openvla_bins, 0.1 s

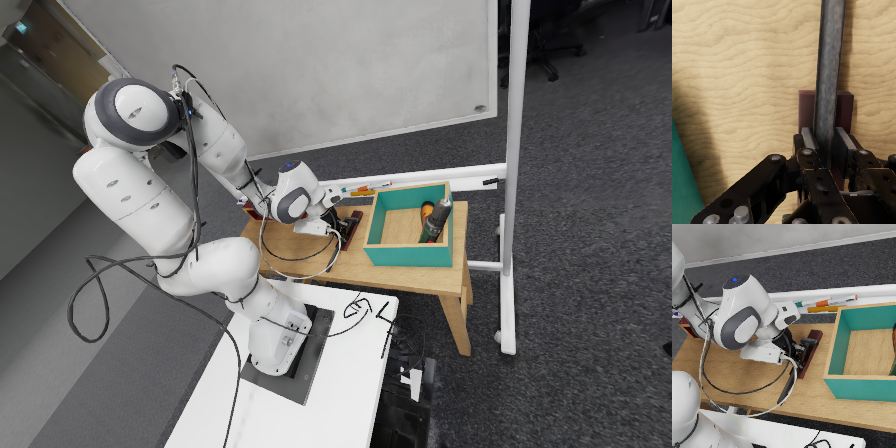R 23 50 970, 45 63 63, -78 -6 62, 19. Camera 700, -41 -59 -69

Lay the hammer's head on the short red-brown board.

129 128 128 127 128 128 0
